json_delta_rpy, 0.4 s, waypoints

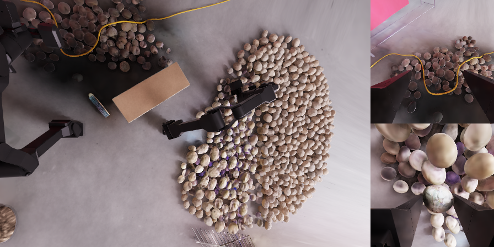R 164 -576 92, 0 2 -100, -92 -39 -1, 43. L 353 225 279, 75 -1 -66, -1 -100 0, 86. Camera 70 -123 861, -4 -23 -97, 1 -97 23

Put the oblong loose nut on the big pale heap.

{"right": {"position": {"x": -18.9, "y": -11.7, "z": -13.9}, "rotation": {"roll": 0.3, "pitch": 0.3, "yaw": -0.4}, "grip": 0.32}, "left": {"position": {"x": 0.1, "y": -0.1, "z": 0.2}}}
